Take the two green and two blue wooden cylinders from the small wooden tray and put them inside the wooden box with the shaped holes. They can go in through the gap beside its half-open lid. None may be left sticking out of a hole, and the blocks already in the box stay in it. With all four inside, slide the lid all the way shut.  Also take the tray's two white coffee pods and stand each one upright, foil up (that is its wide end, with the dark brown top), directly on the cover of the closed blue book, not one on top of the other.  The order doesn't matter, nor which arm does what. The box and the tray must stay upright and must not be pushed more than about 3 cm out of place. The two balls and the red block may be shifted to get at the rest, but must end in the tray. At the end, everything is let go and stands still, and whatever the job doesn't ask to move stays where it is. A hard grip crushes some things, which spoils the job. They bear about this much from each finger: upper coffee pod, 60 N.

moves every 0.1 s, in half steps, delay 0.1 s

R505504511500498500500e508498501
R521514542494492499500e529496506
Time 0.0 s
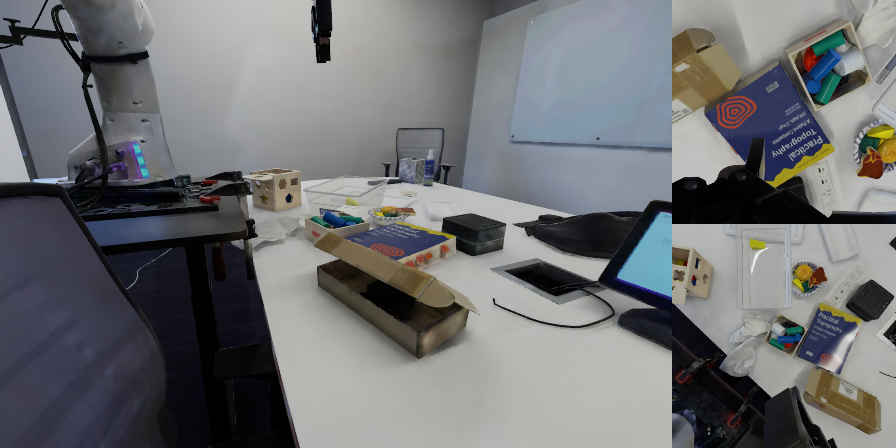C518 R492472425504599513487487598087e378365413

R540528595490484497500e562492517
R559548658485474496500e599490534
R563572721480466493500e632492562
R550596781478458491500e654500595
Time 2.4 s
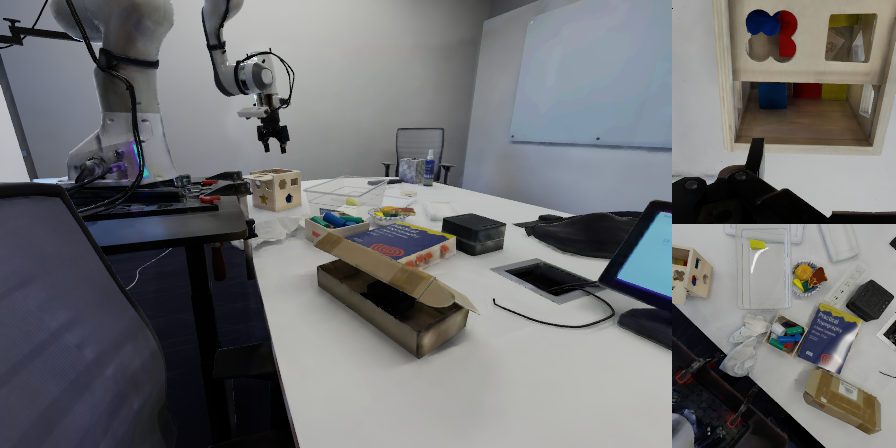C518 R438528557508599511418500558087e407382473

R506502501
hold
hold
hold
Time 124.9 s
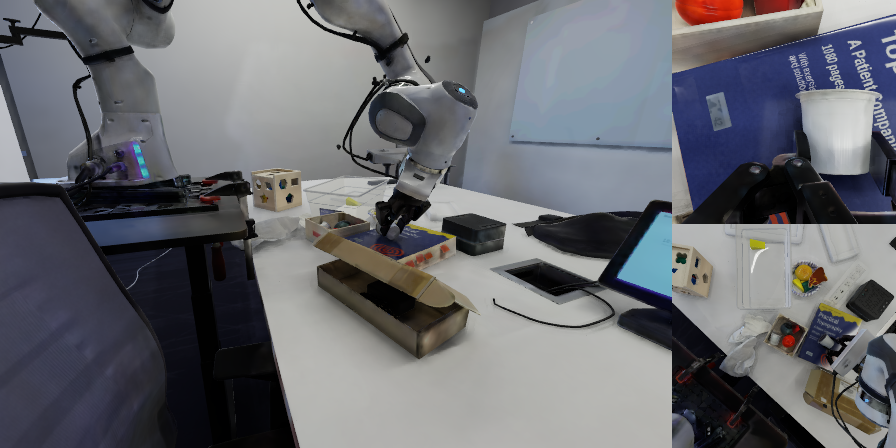C518 R532562429479586547592500539039e464419403

hold
R499506498
R497508500
R497508500500500500526
R497508500500500500526
R497508500500500500526
R497506500500500500521
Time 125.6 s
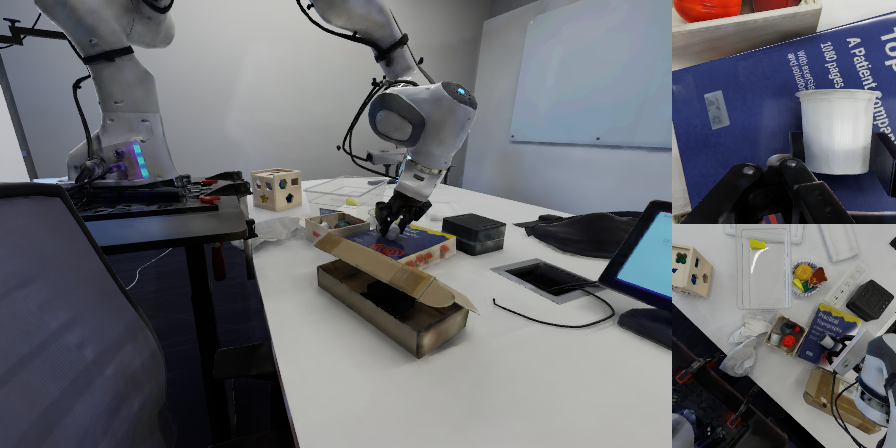C518 R532563428480586547592500539049e464419403

R498498501500498500512
R500494500
R500492500
R500492500
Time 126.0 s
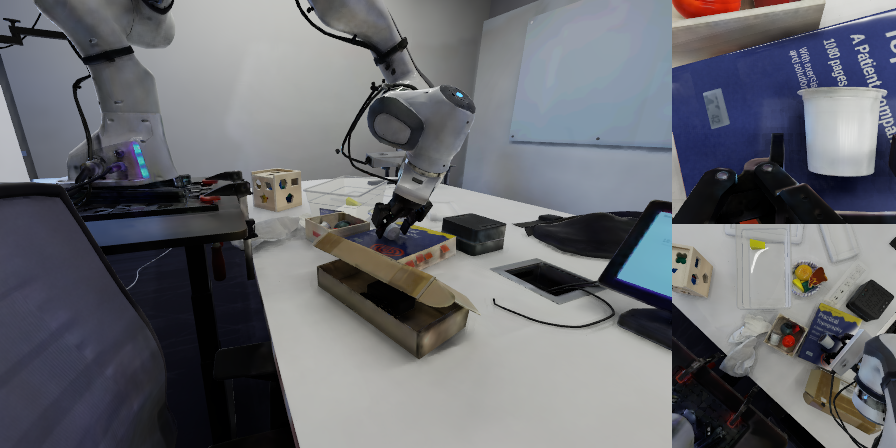C518 R532564429480586547592500539066e464420403

R497494500
R497494500
R496494501
R496494501
R496494501
R496494501488500497500
R496494501473500490500
R493494500459500485500
R487492499451500484500
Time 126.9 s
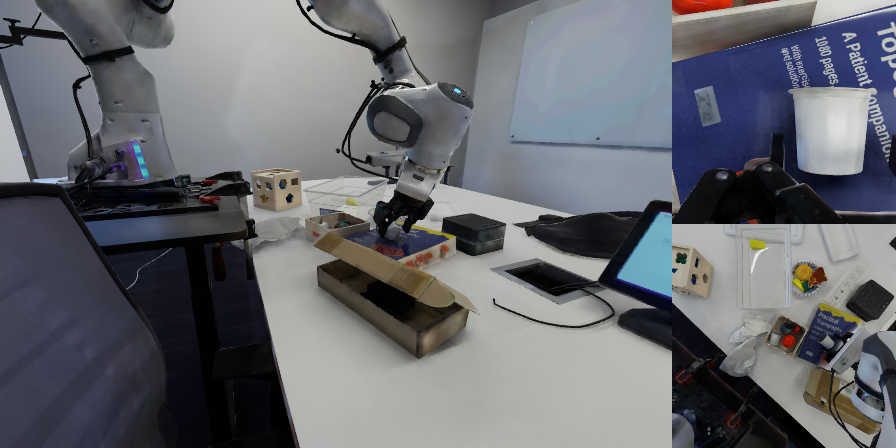C518 R534564429483589543592498539066e464418405

R483490497447502485500
R481486494447502482500
R483486490447504482500
R483488487449504481500
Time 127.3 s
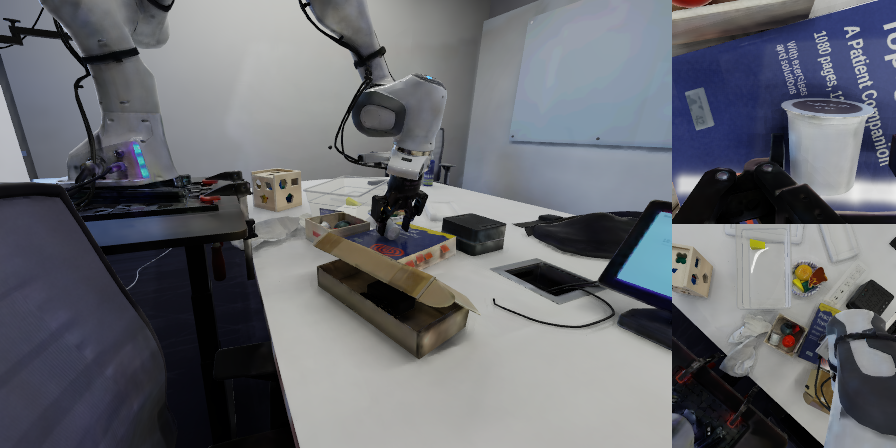C518 R534564431491597521592500540066e463412418

R486490488449504481500
R487492489450502479500
R490494493449502478500
R494494495451502477500
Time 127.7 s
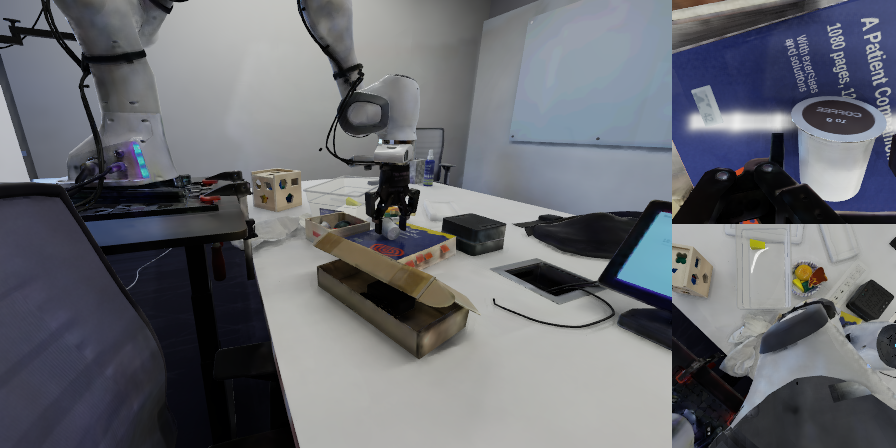C518 R532564430500600497592501540066e461409436

R496496495452502476500
R501500494452500476500
R507506492464500482500
R511506492478498487500
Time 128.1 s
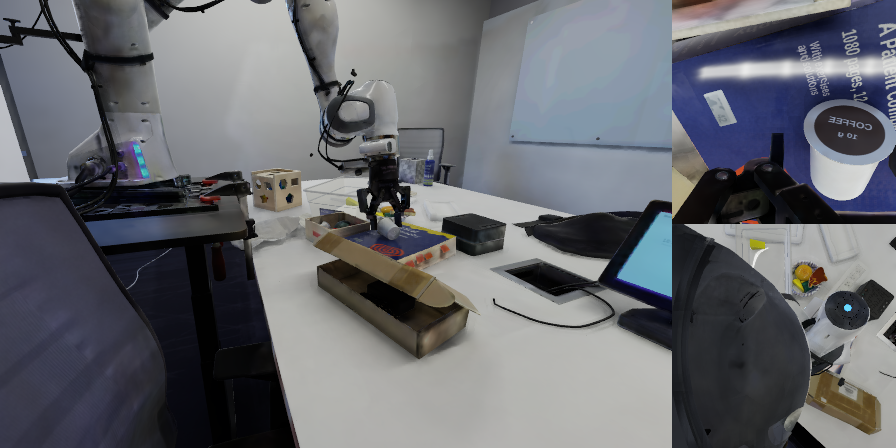C518 R530562431509595472592502538066e455410456

R516506488488498491500
R517502483494498492500
R518500484497500492500
R516500491498498494500
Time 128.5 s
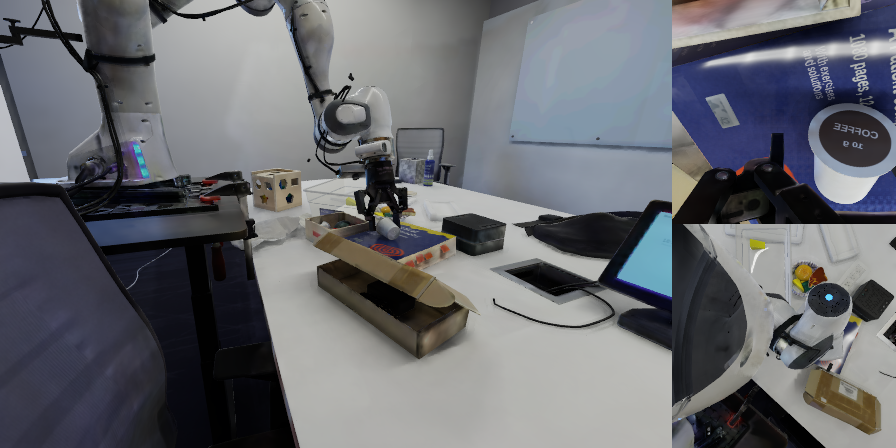C518 R530563430511594468592502538066e454413463

R510504497
R506504501
R504504502
R503502500
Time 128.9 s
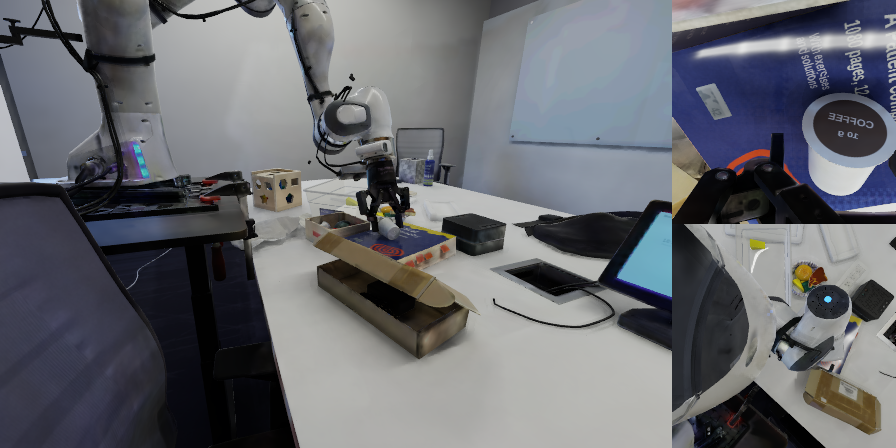C518 R531563429513594467592501539066e454413463

hold
hold
hold
hold
hold
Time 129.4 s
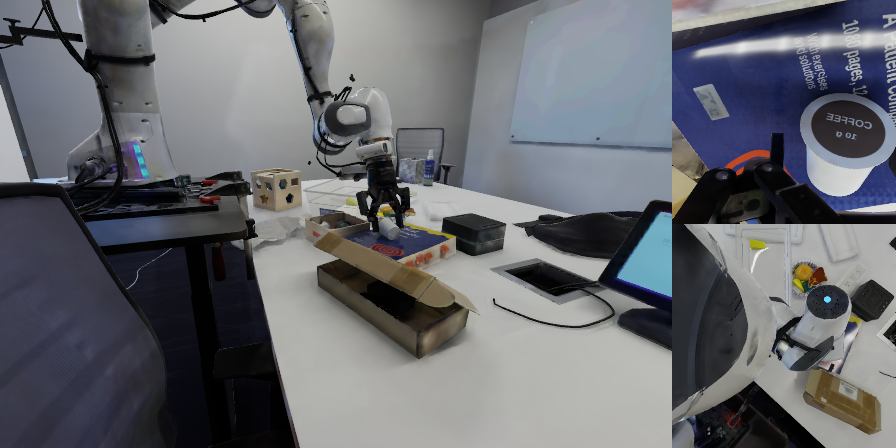C518 R532563429514594467592500539066e454414463

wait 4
R500502503500500500460
R500502503500500500460
R500502503500500500460
R500500503500500500460
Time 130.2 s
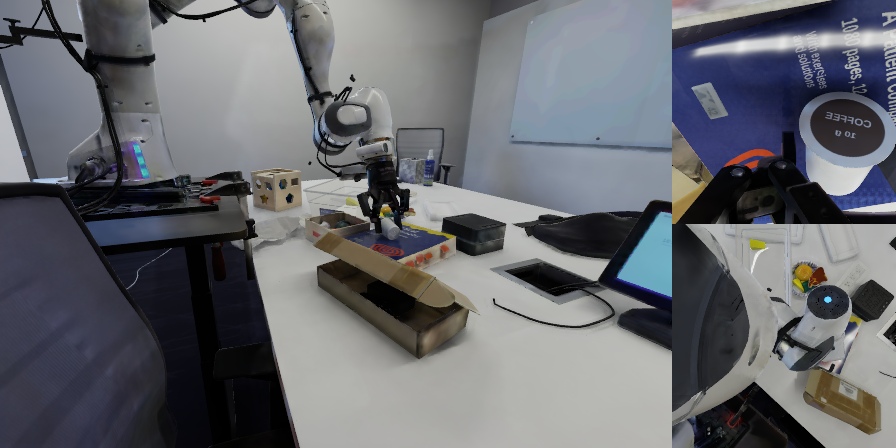C518 R532563429514594467592500539049e454414462

R498500501500500500460
R498500501500500500460
R498500501500500500460
R498500501500500500460
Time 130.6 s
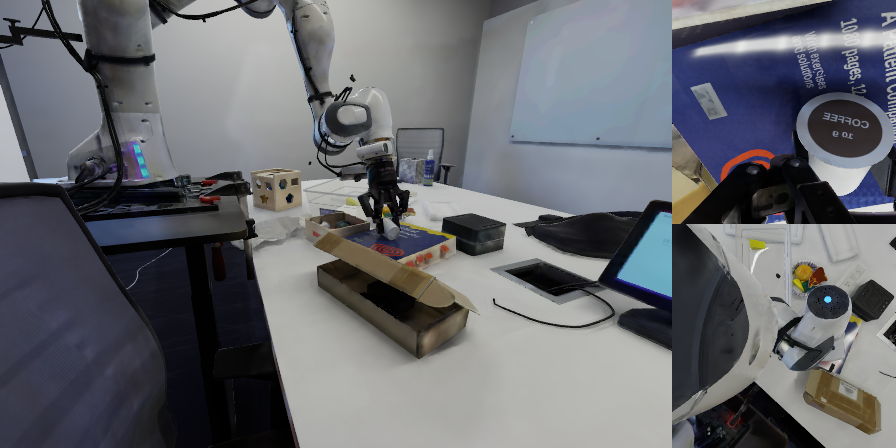C518 R532563429514594467592500539042e454414462

R497488502511500505490
R497474502522500509490
R496470505533500515490
R496468505544500520490
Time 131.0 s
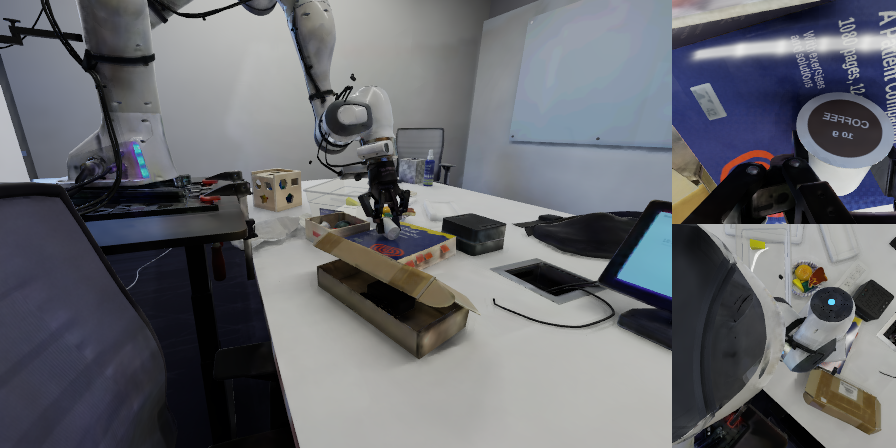C518 R532563429512595471592500538042e455412458

R495464506551500522490
R495464506552498524490
R493464508554498523490
R491468512554498523490
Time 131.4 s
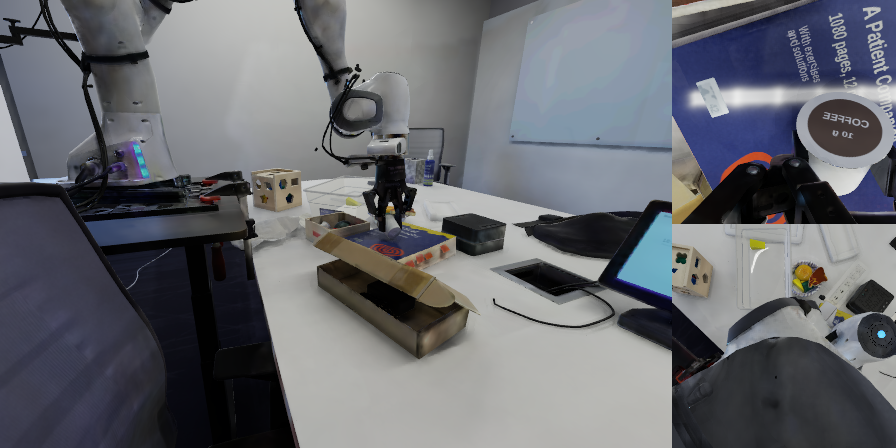C518 R532561429503600494593500537042e460406437

R489474515554498523490
R489480518554496523490
R491486519554496523490
R494494519553496521490
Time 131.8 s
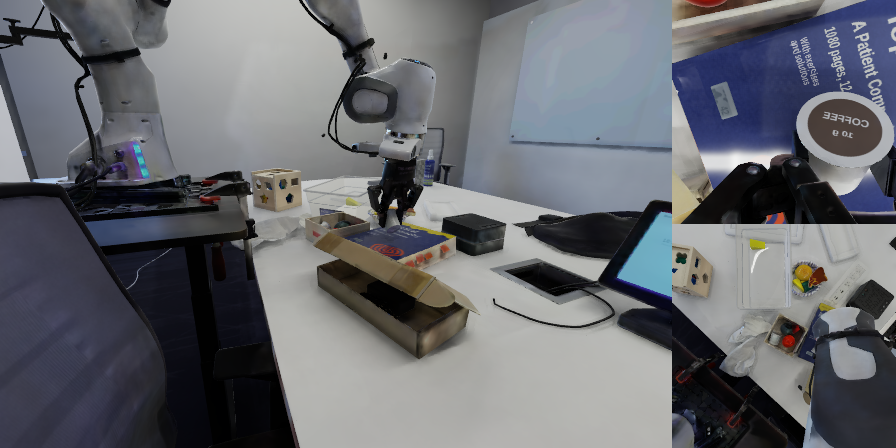C518 R532557428492598519593501538042e460405418

R497504520553498521490
R498510521554498520490
R501514522555500521490
R504514522557500520490
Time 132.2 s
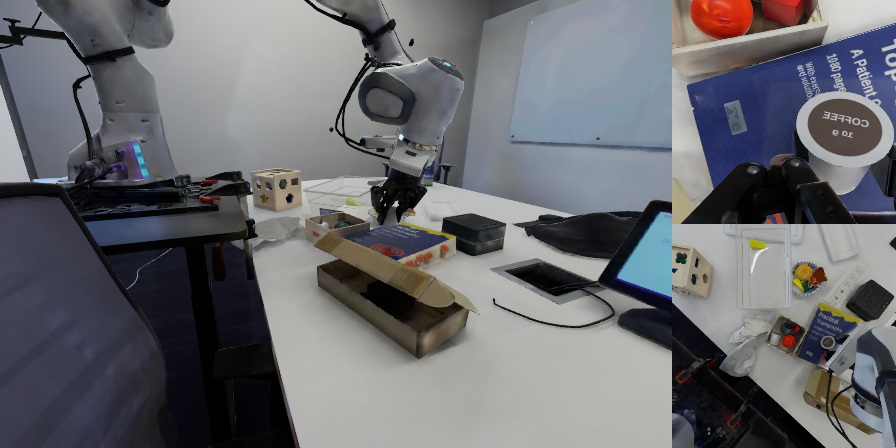C518 R530555429481589542592502538042e461411406

R508514521557500520490
R508514521557500520490
R511514522556500519490
R513514521557502517490
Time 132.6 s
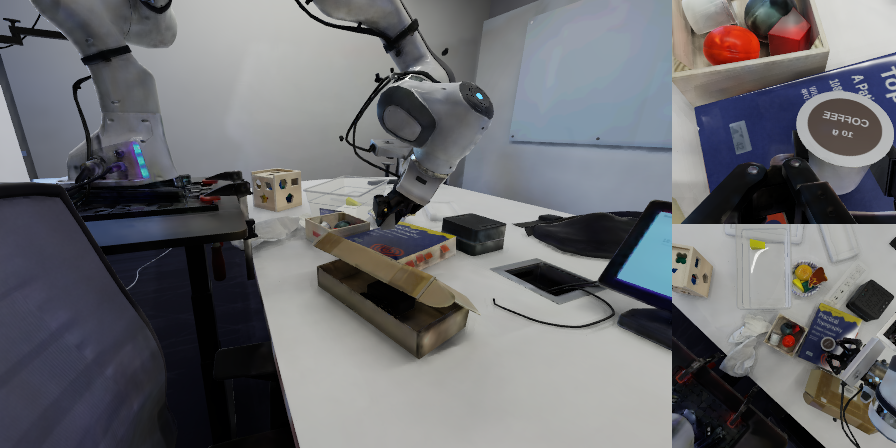C518 R529556429471571564592503539042e463425395

R514520522544502512490
R514524519529502506490
R513522521517500503490
R509516523511498502490
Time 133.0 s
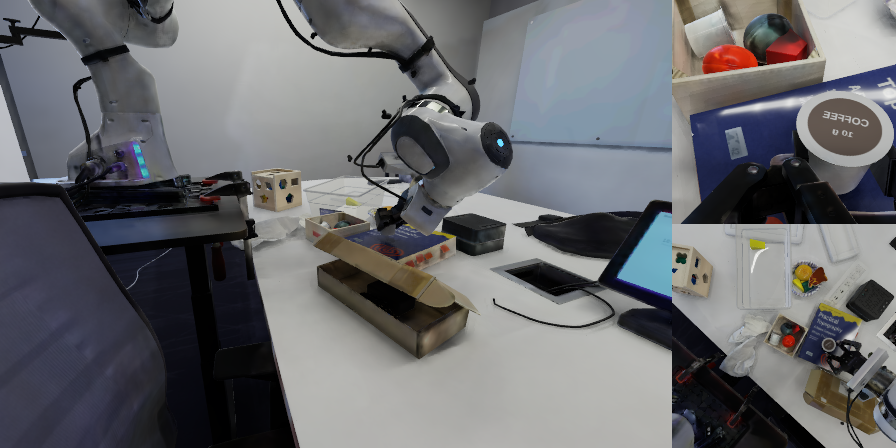C518 R530559429468559574592502538042e463437391

R507510522510498500490
R501510519507498500490
R499510518506498501490
R497508517506498501490
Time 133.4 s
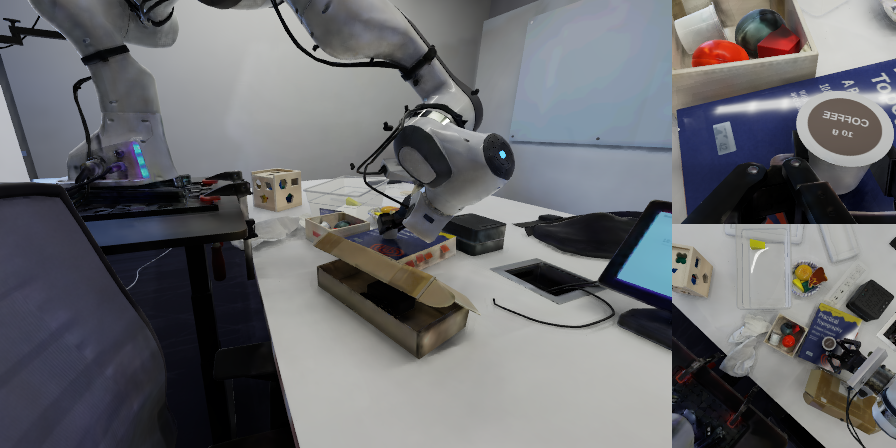C518 R531561430469558575593501538042e464441391

R497506517506498501490
R497502517506498501490
R496502518506498501490
R496502518506498501490
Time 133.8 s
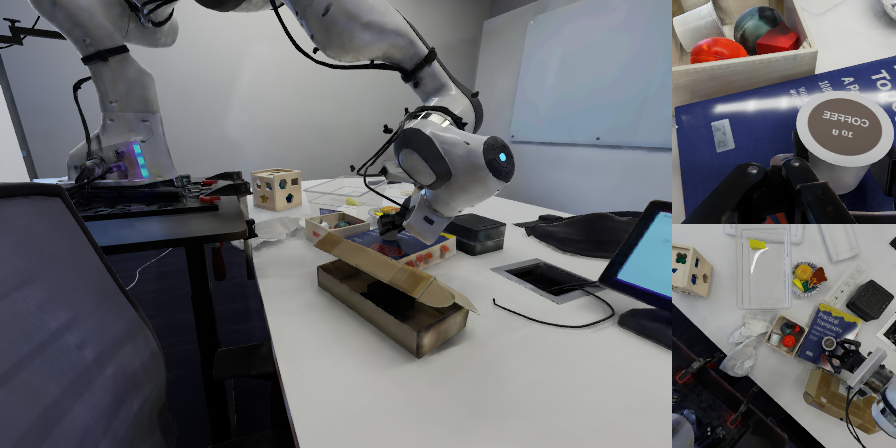C518 R531561429469558575593501538042e464442391

R496502518506498501490
R497502517
R497502510
hold
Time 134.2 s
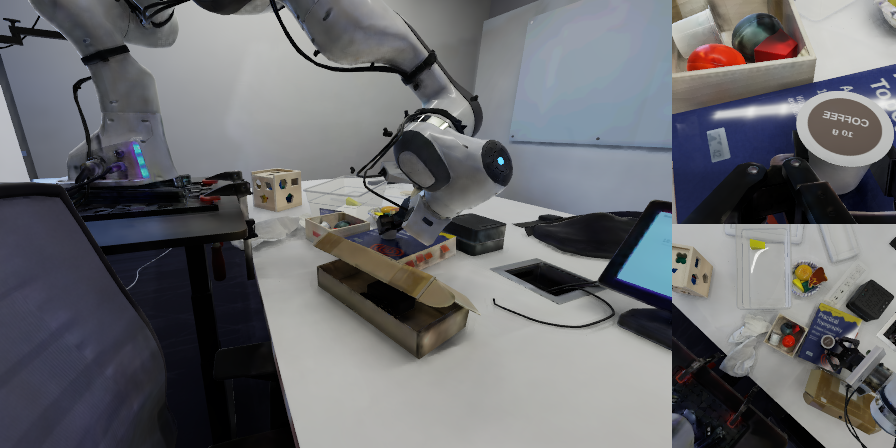C518 R531561432468556577592500538042e464443391

hold
R498500494
R499500496
hold
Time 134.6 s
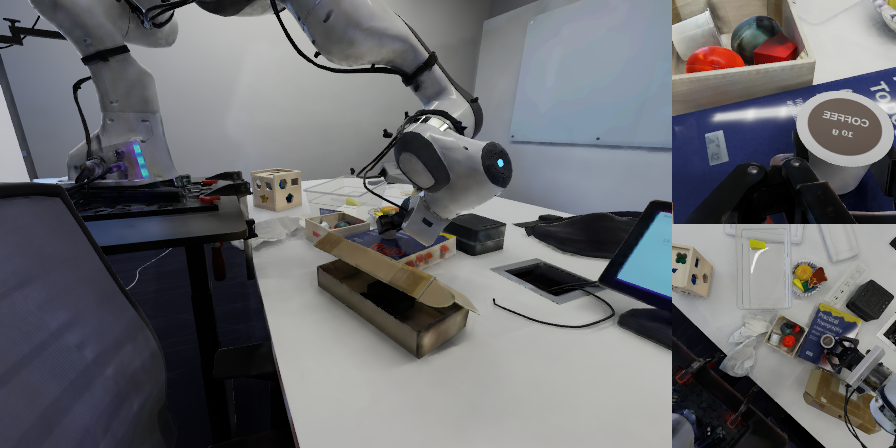C518 R531561432468555577592500538042e464443392

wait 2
R499504498
R499506498
R499506498498500501522
R499506498498500501522
R499506498498500501522
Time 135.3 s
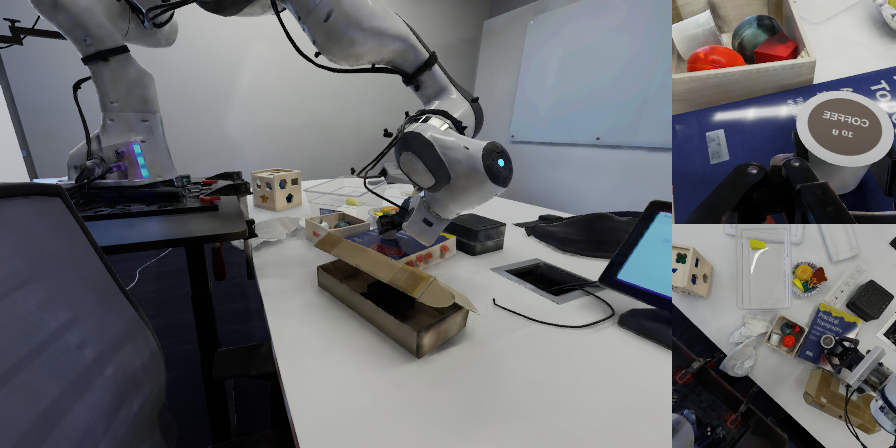C518 R531562432468556577592500538047e464443392

R500506500500500500516
R501504502500500500508
hold
hold
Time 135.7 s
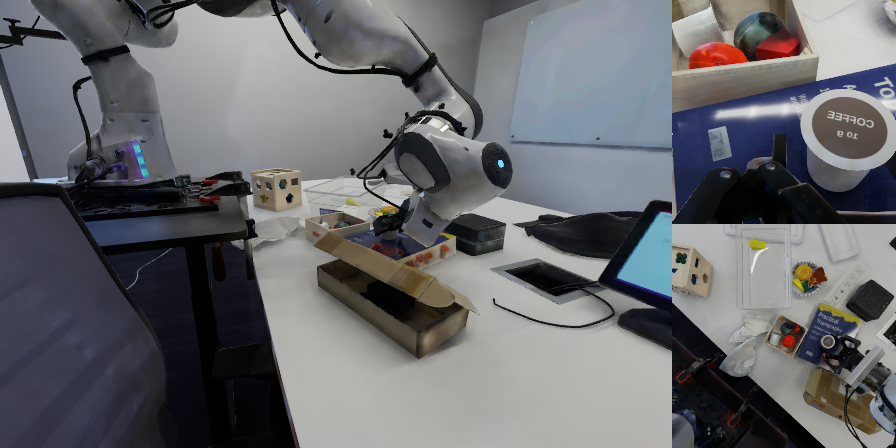C518 R530562432468556576592501539064e464444392

hold
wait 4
R505484489
R511470475
R512450466
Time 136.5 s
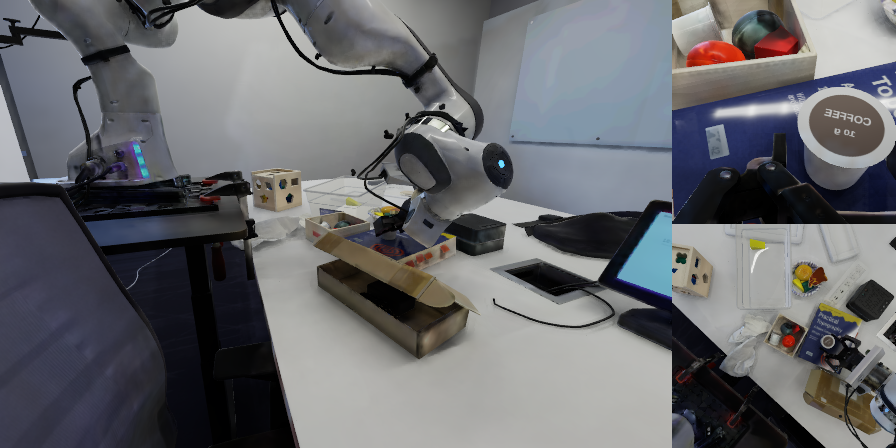C518 R531562431468556576592500539064e464444392

R512434459
R504400465
R498368474
R492344486
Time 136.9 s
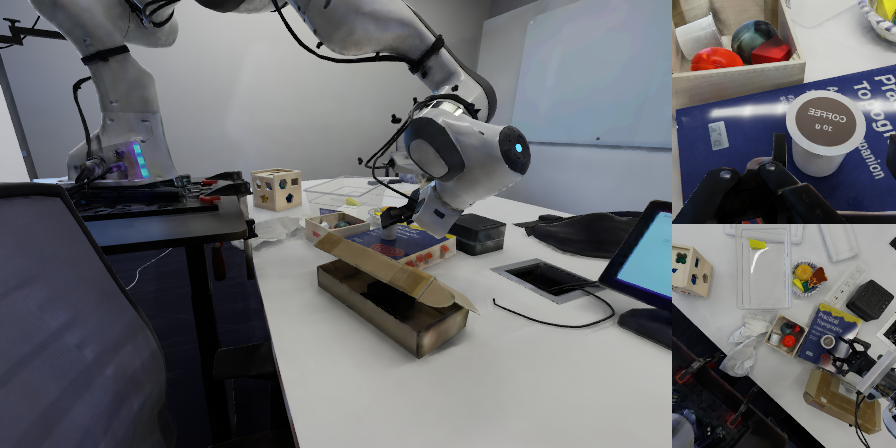C518 R535552426469556577592498539064e463439391

R485332496
R477374502
R472420503
R469462505501504504500
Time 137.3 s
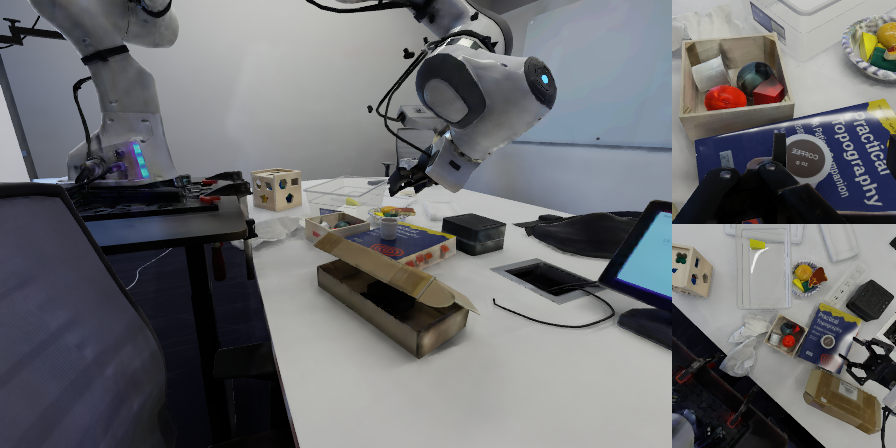C518 R537534425468557576592498540064e462428391

R472484506502504506500
R476490505502504506500
R484488505
R488486504
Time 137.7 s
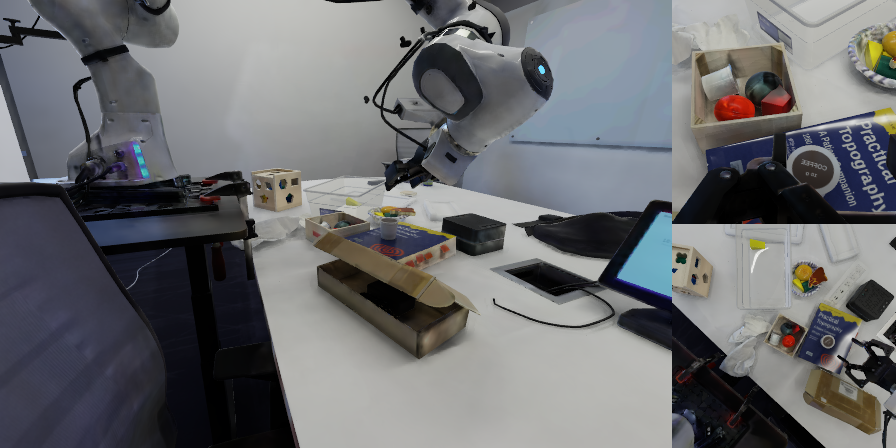C518 R535533425467556576592500540064e461425391

R492488503
R495492504
hold
R501504502
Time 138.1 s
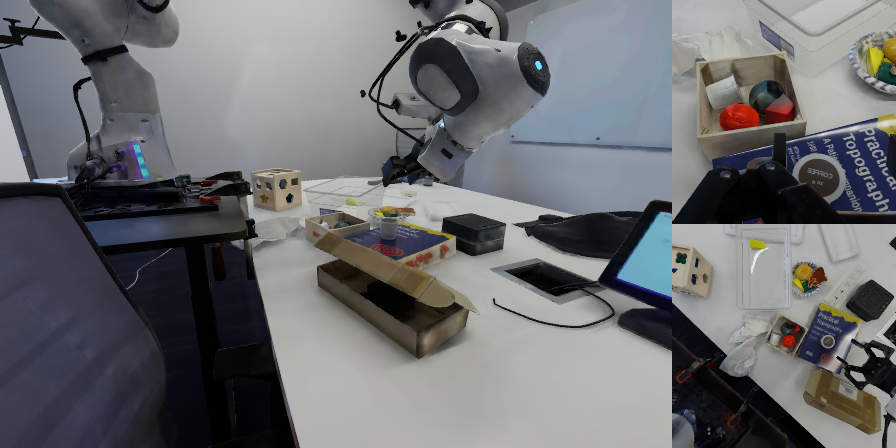C518 R533530426467555576592501539064e460423390

R503506500
R504506499
R504504499
R504504499
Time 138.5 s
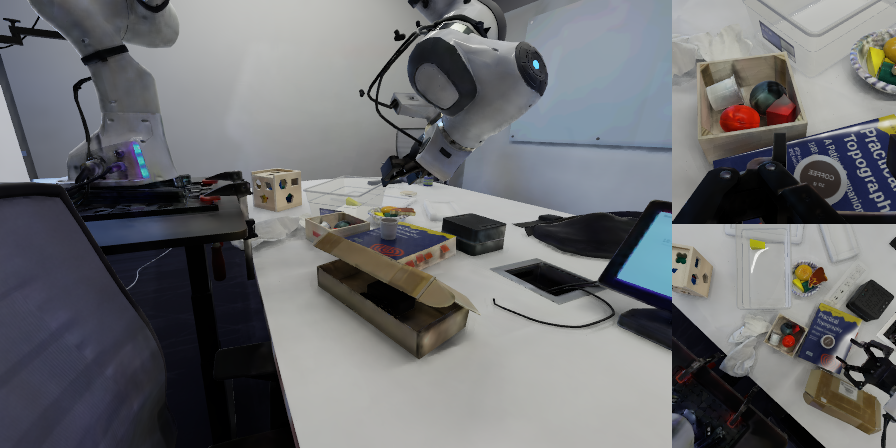C518 R533530426467556576592501539064e460422390

R504504499
R503502500
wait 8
R501504502e501500502
R499510508495502504500e503496508
R493518520489504508500e505492516
R485528533482506516500e509484528
R474536546474508522500e508474541
R462544553466510528500e509464553
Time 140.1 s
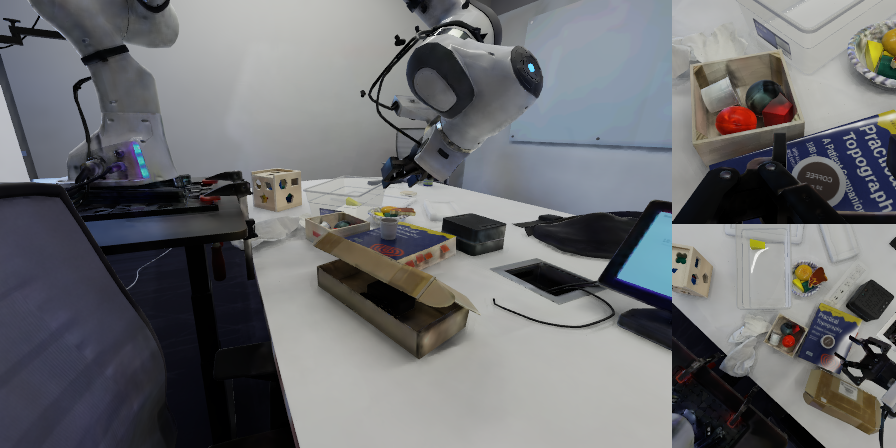C518 R533534430467558575593508535063e461422393

R452546553455514530500e507452564
R439544549449516532500e503438572
R429540545442518533500e496428580
R421534538439522532500e490420584
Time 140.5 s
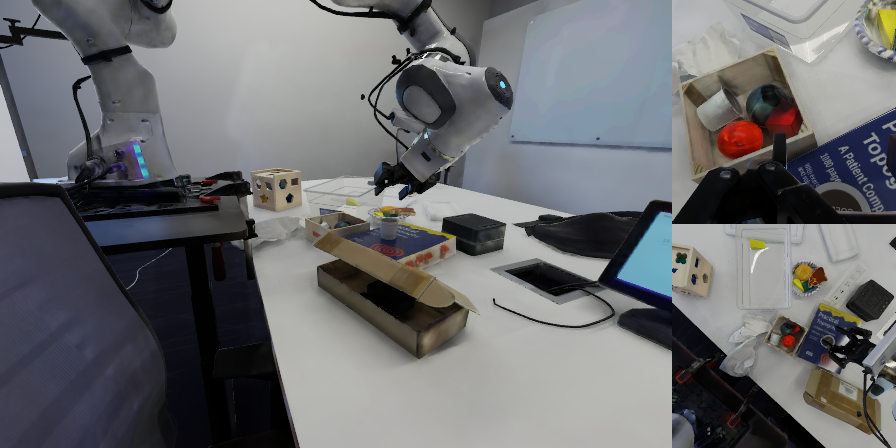C518 R529543442464566566593529522063e463419402

R414532531435524530500e485416588
R408528523433528527500e479414590
R405522515432530522500e472412590
R403514509431532518500e463412589
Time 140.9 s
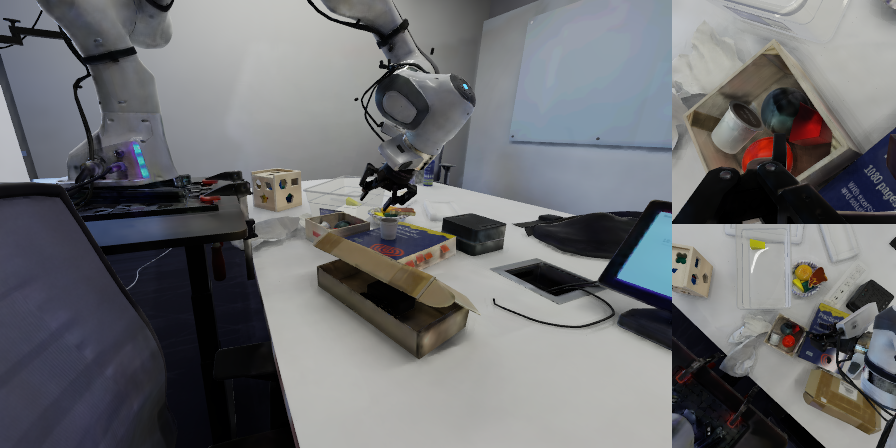C518 R521550449461576552589545501063e463413413

R402506502433534514500e457412586
R405498495436536507500e452412583
R408490490441538504500e446416579
R411484486444538499500e442418573
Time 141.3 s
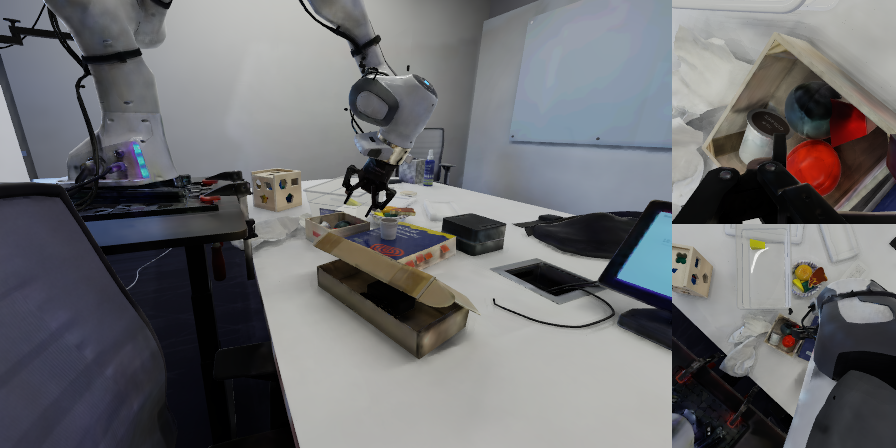C518 R510555454464588531582546465063e459404427

R415478483448538496500e439422565
R420472482454536494500e438426558
R424468481458534491500e437432549
R430466479465532489500e438436541
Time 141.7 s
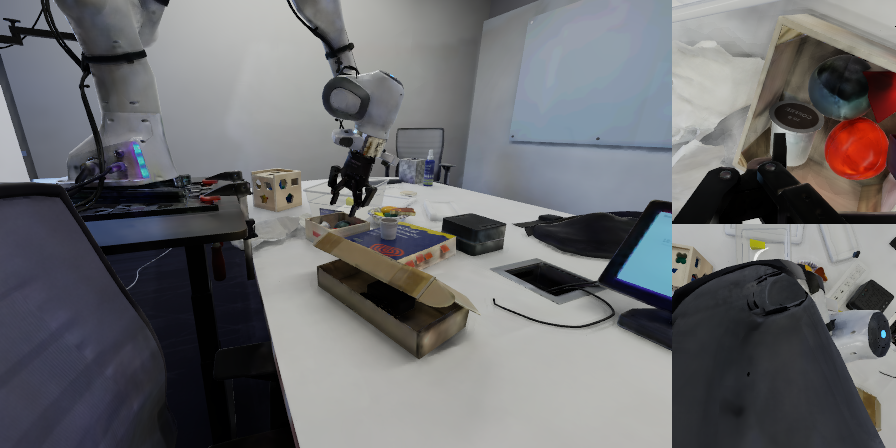C518 R501556454470594517574534442063e455398436

R437466479470528490500e442442533
R443466480476524491500e446448525
R454466482480520490500e451454518
R463468483484514492500e459460512
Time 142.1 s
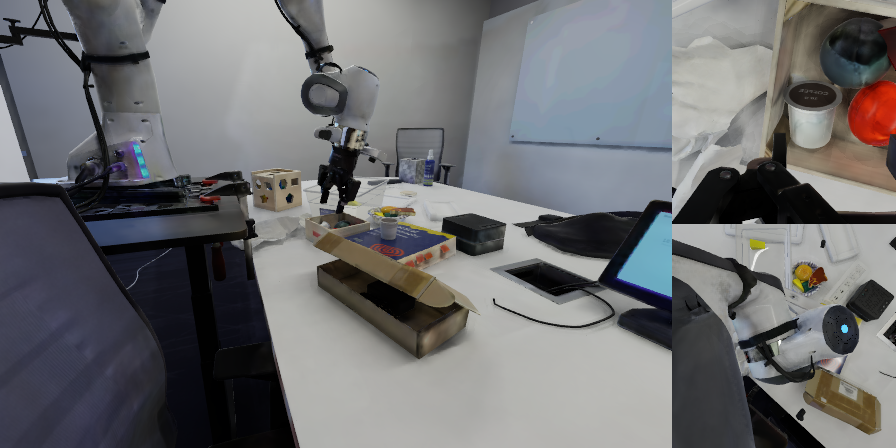C518 R494555454477597508564521426063e449392442

R469472485489508495500e465466506
R477474485493504498500e473474500
R484478485
R489480485
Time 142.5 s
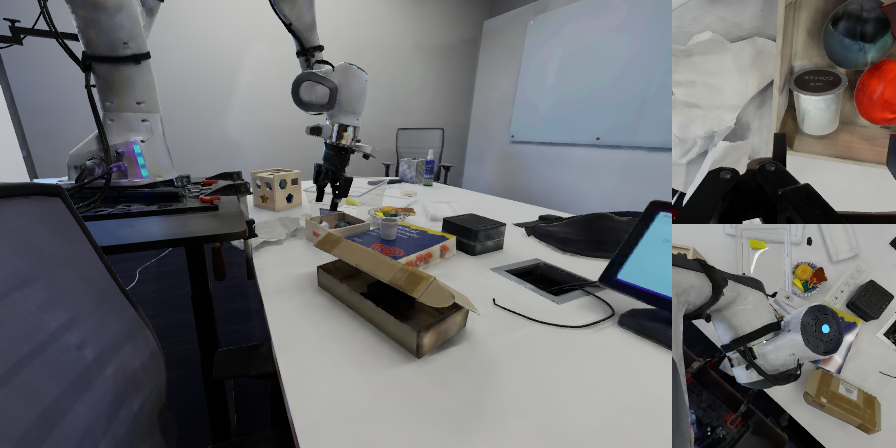C518 R491553453480598505560516422063e446390443

R491480487
R489482488
R490482493
R492486496
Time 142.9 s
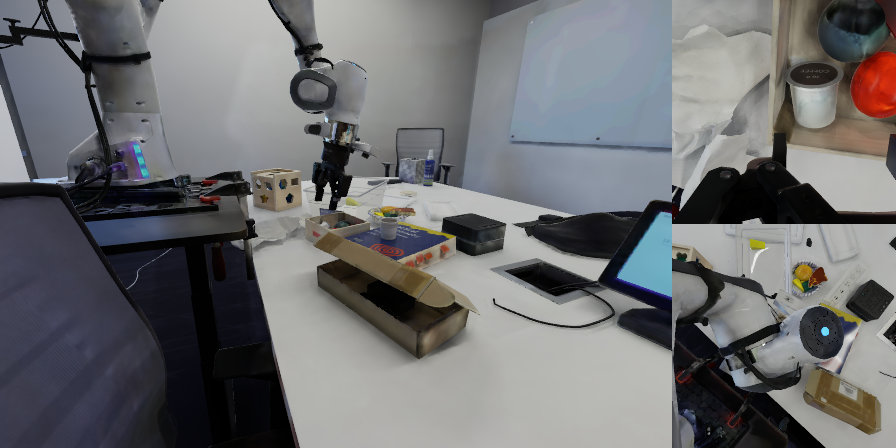C518 R491552452480598504560516422063e445389443

R496492498
hold
hold
R502504499
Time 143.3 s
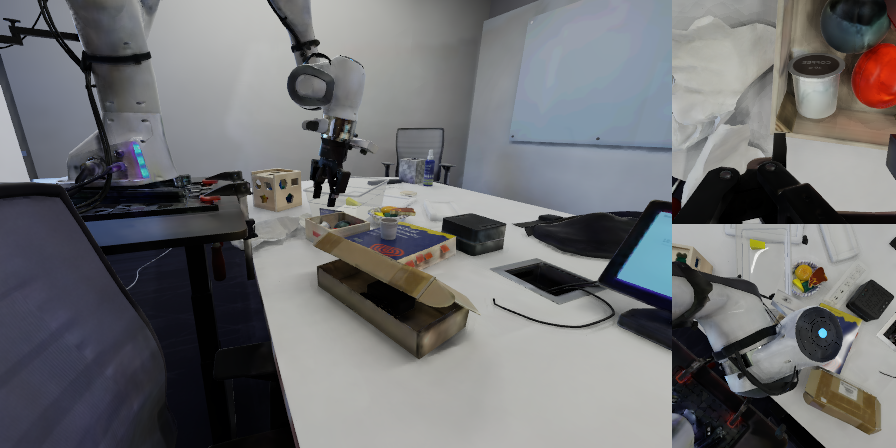C518 R490550452480598503561515422063e444387443

R503504500
R503504500
R501504502
R501504502
R501504502
R501504502
R501504502
R501504502
R501504502
R503504500
R503504500
R503504500
R503504500
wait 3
